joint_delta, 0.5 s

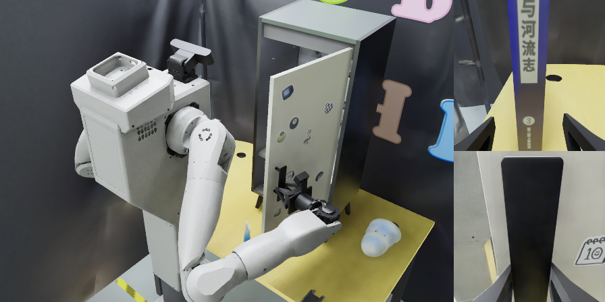R joints 54 -25 -56 127 -50 -6 98, 168 -379 510, 22 97 -6, 98 -22 0, 31. L joints -15 35 -25 -84 28 -33 -26, 488 348 112, 99 11 -1, 11 -99 0, 61. Camera -845 -986 1461, 63 53 -56, 64 -77 0

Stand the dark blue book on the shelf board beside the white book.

R504501499499506508508469 L583467507567519529545498
